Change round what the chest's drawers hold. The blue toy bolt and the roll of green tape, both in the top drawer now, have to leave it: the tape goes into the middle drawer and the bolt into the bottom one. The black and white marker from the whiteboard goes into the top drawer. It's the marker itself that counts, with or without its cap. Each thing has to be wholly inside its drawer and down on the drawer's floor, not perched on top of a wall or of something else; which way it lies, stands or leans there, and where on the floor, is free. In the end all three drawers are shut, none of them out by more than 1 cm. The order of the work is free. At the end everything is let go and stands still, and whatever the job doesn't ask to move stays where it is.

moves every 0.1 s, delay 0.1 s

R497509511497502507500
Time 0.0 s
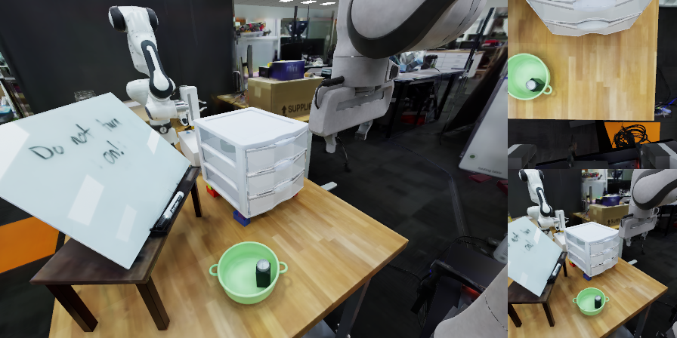C529 R545545353503600498583498555077e605455259

R494518521493504514500
R493525529491504517492
R491523528492503516492
R489519526492503517500
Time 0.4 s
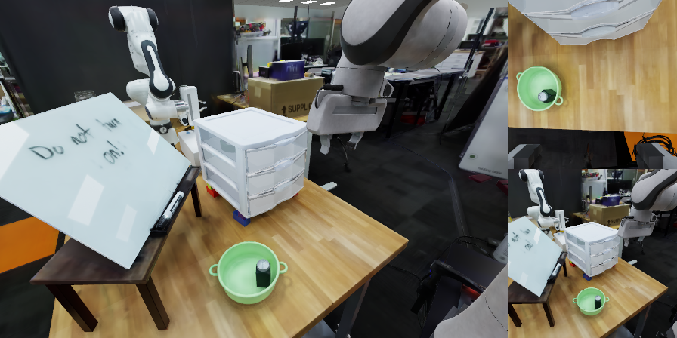C529 R543553361484598489585519550067e602452270

R492521526492504517500
R492522526492505518492
R490521525493505518492
R490520522493505518500
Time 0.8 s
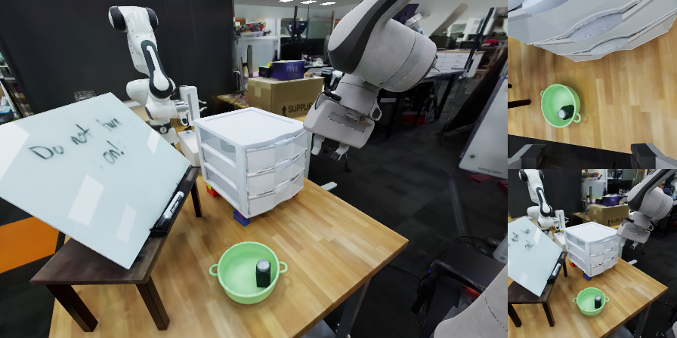C529 R540561371460589480580545540059e596450288

R492520521493505517500
R492520518494506517492
R492520517496506518492
R492519513496507518500
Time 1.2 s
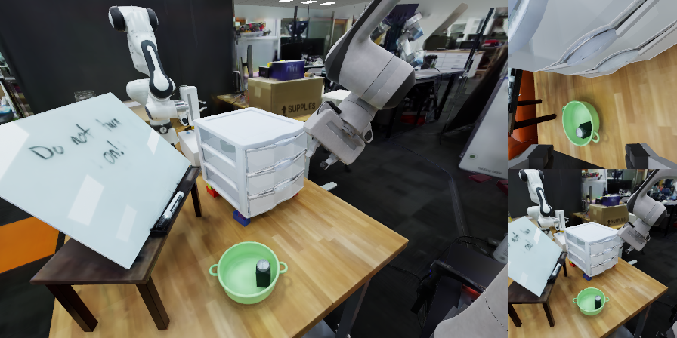C529 R537570378437574477569567528051e586452303

R493519512496508518500
R494518510497508517493
R493518508497508517493
R493517505498509517500
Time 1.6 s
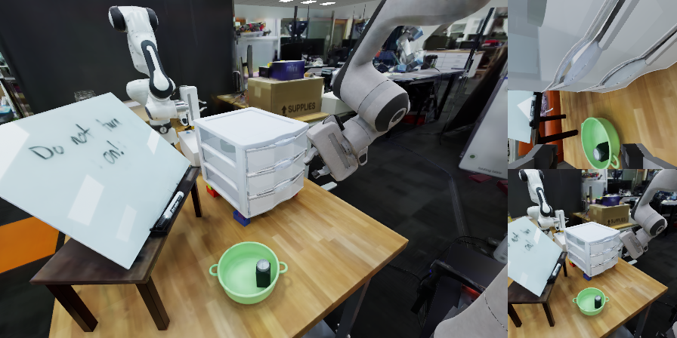C529 R534577382418555482552584517045e577457315

R494518505498509517500
R495518503498510516494
R494517503498510516493
R493517503498510516495
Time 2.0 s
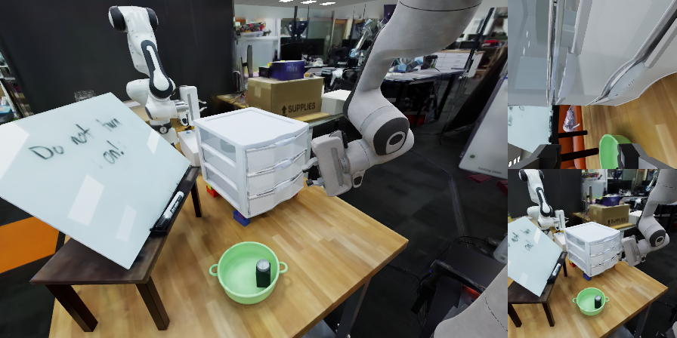C529 R532584384406533493532594507038e572464327

R493518502498509517500
R492520503498510517494
R492519504498509515500
R494513503499506509500
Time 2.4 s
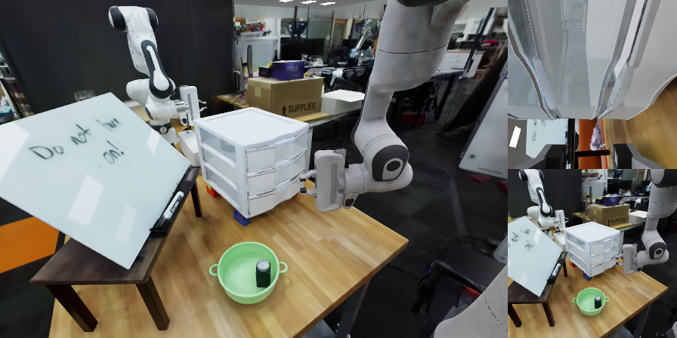C529 R529591384401510506510600501033e569474339

R493508505500502504500
R493506505500501502500
R492508504
R495509502500501502500
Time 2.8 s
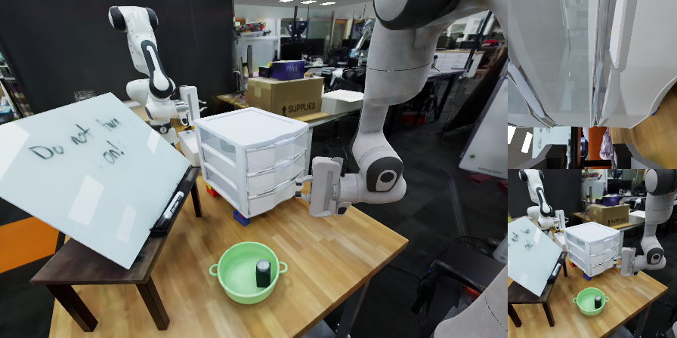C529 R526595385401503510503600500032e567480344

R496506503
R496506503500501502500
R495506503
R495506503
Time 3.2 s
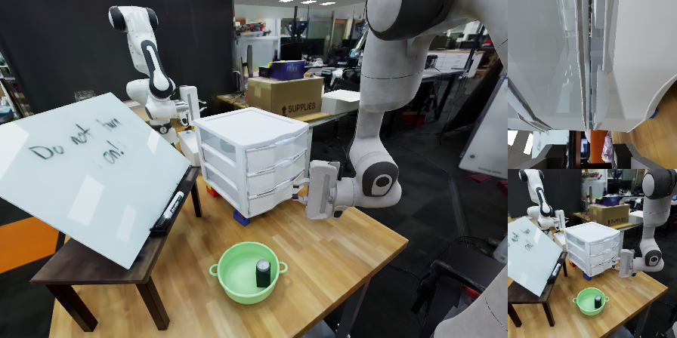C529 R525597386401501511501600500032e566483346

R498504502
R499502501
hold
hold
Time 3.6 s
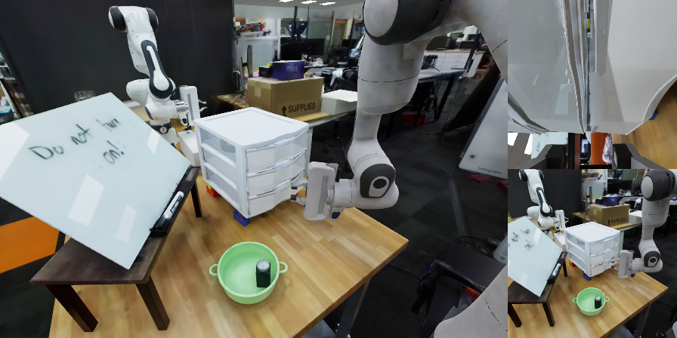C529 R524598387401501511501600500032e566484347

R491503512
R482505523
R483505521
R491503510
R500501501499501501495
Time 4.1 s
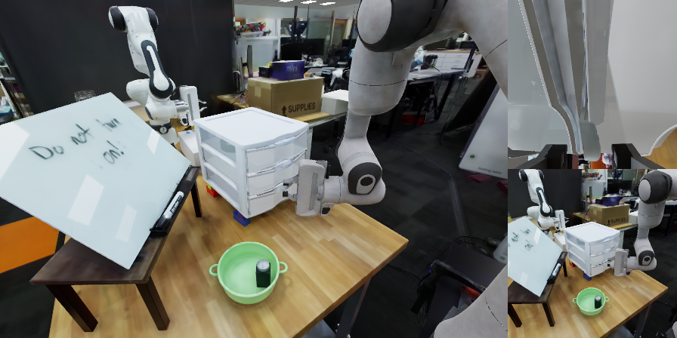C529 R518600393401501511501600500032e564486348

R501500501500501501495
R500500500500501500493
R500500500500500500493
R500500500500500500495
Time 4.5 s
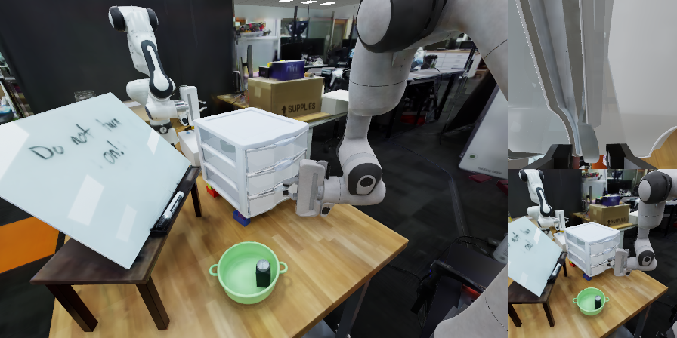C529 R519600394401500512500600500018e564487348

R500499500500500500495
R500500500500500500493
R500500500500500500495
R500499500500500500495
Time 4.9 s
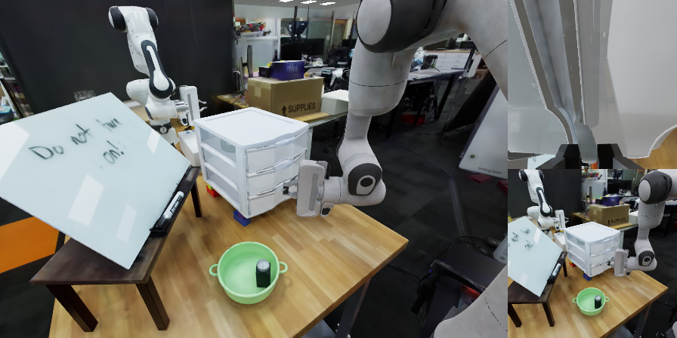C529 R518600394401500512500600500011e564487348

R500499500500500500495
R504499496500500500506
R507499491
R516499481
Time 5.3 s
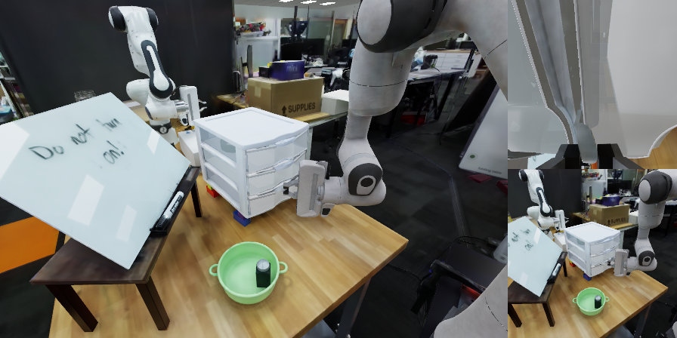C529 R519600393401500512500600500011e565486348

R521499474
R524499471
R523499472
R520499476
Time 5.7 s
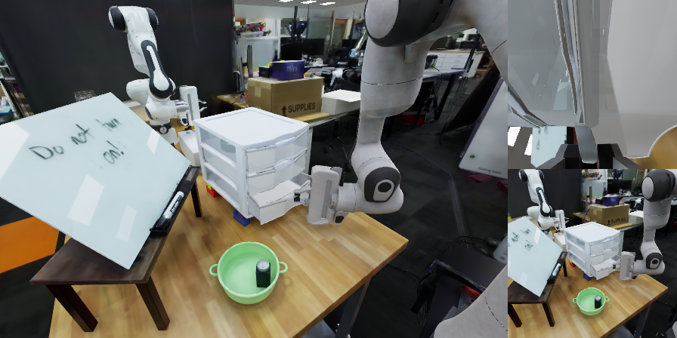C529 R527600383401500512500600500011e568484348

R517499479
R514499484
R508499491
R507499492
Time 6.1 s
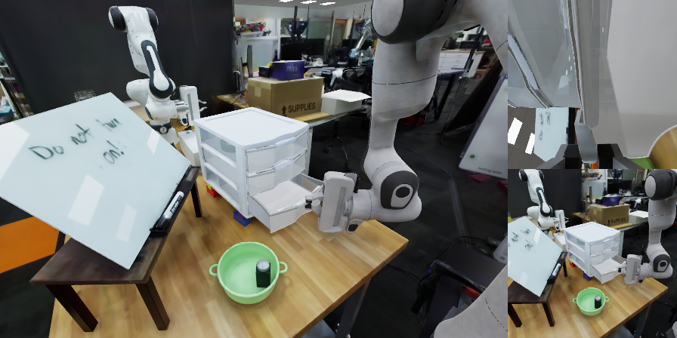C529 R533600375401500512500600500011e570483348

R507499492
R508499490
R507499492
R505499494
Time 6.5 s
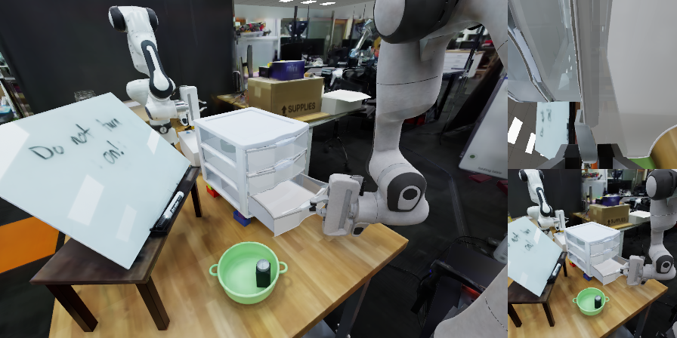C529 R535600372401500512500600500011e571483348

R505499494
R506499493
R506499494
R504499496
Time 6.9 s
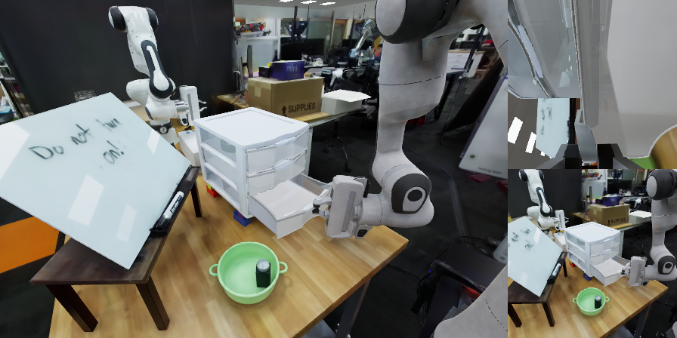C529 R537600370401500512500600500011e572483348

R502499499
hold
hold
R500499499500500500522
R500499499500500500522
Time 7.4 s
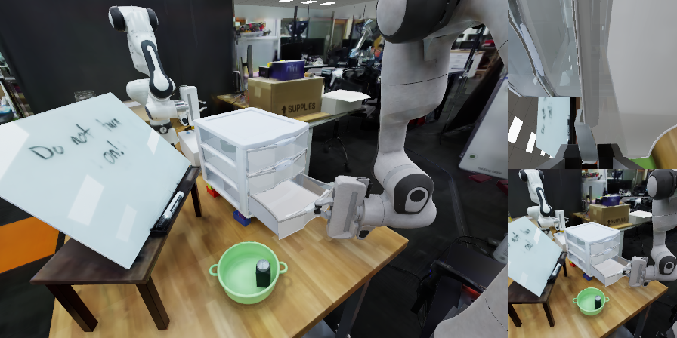C529 R538600369401500512500600500014e572483348

R500500499500500500515
R500503500
R500503500
hold
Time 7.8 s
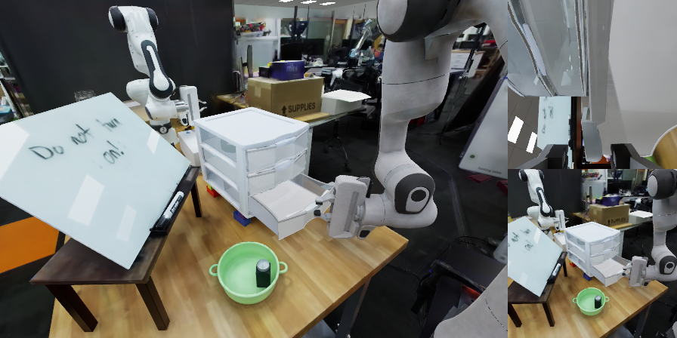C529 R538600369401500512500600500031e573483348

hold
hold
R511500499
R523500497
R529477498
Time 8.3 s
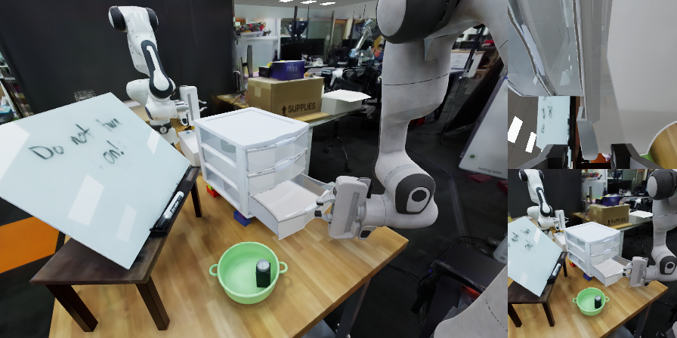C529 R540600369401501512501600500031e573481347

R525455499
R511439500
R502440499
R491446503
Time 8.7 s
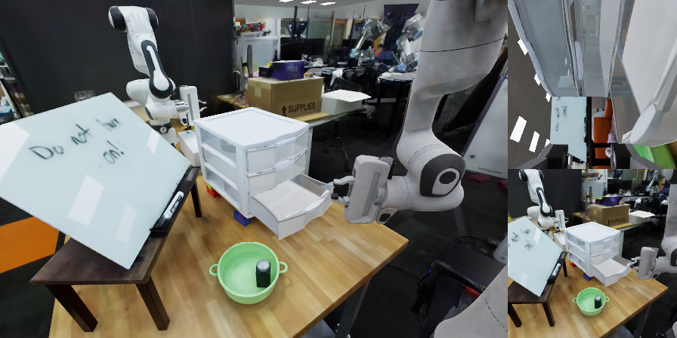C529 R548582369401500512500600500031e581469336

R486449509
R479464515
R475480518
R472494519
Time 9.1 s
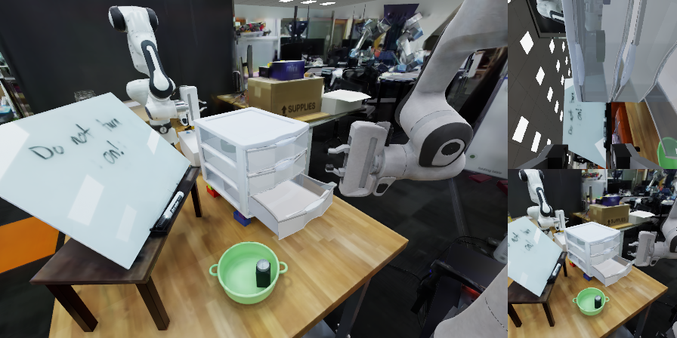C529 R542564374401500512500600500031e586456316

R473495522
R476495521
R480497517
R484498513
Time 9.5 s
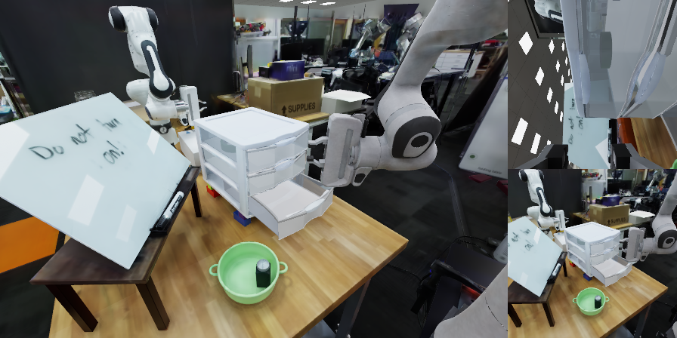C529 R531562382401500511500600500031e582457317

R492499507
R493499506
R493499506
R491498508
